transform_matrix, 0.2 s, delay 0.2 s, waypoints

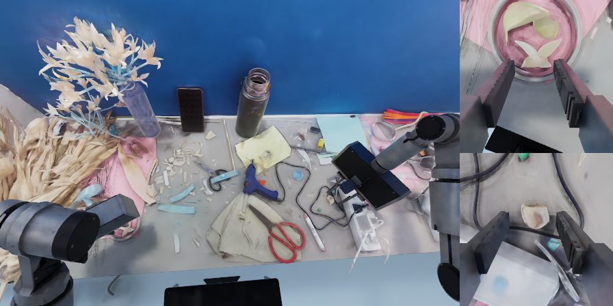R 428 -349 37, -17 12 -98, 91 40 -11, 38. L 372 274 60, 7 4 -100, 47 -88 -1, 30. Camera 306 22 622, 43 -8 -90, -7 -100 6
right matrix: -0.378 0.909 -0.174 0.428 0.909 0.400 0.119 -0.349 0.178 -0.114 -0.978 0.037; gripper: 0.038
left matrix: 0.880 0.470 0.071 0.372 0.468 -0.883 0.044 0.274 0.084 -0.006 -0.996 0.060; gripper: 0.030

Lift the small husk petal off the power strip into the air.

right matrix: -0.379 0.908 -0.179 0.429 0.908 0.402 0.117 -0.349 0.178 -0.118 -0.977 0.029
left matrix: 0.881 0.467 0.073 0.372 0.465 -0.884 0.050 0.274 0.088 -0.010 -0.996 0.060; gripper: 0.029
